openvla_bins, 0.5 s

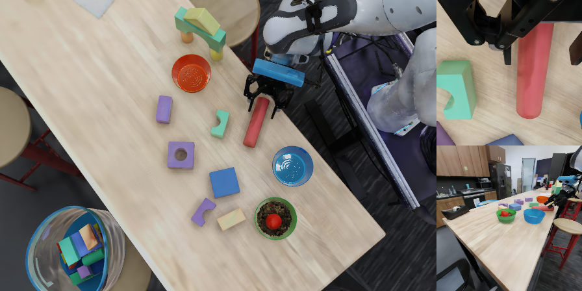R 127 -98 1240, -24 84 49, 95 31 -6, 66. Camera 1243, 0 -19 -98

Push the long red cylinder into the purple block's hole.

128 130 137 128 128 128 193
